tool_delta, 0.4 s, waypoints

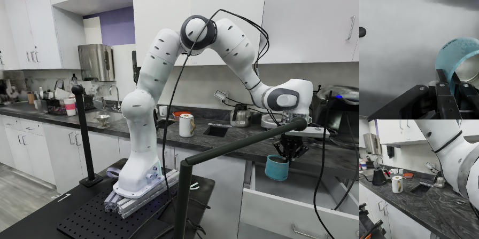R 460 361 635, -2 100 -6, -97 0 25, 9. Camera 389, 0 26 97, 100 0 0

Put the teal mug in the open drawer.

R494490565501499499491
